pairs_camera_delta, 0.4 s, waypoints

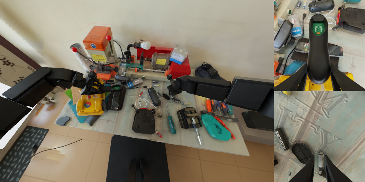R 253 19 641, -5 43 90, 93 -30 19, 19. L -205 -10 503, 68 30 67, 10 87 -49, 41. Base. Camera 594, 1 -49 -87

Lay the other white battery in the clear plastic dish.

R: position x=-1 y=+1 z=+8 rotation rx=+0.6 ry=-0.4 rz=+0.2 grip=+1 | L: position x=+1 y=+0 z=-1 rotation rx=+0.1 ry=+0.9 rz=+0.0 grip=-10 | base forward=+0 left=+0 turn_left=+0.0
